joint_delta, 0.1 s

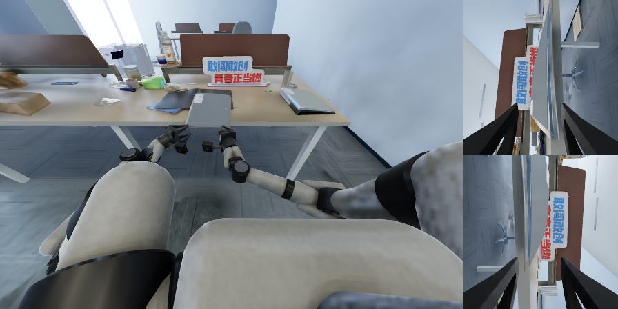R joints -20 14 -64 -103 -70 50 -3, 569 103 21, 96 30 0, 0 -1 100, 41. L joints 1 48 10 -97 -43 -49 1, 570 271 21, 75 -67 -1, -2 -1 -100, 44. Torso joints 409. Base. Camera 64 62 383, 69 0 -72, 0 -100 0

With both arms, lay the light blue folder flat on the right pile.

R500487498512497501500499 L497485518512482481500501 B500500500
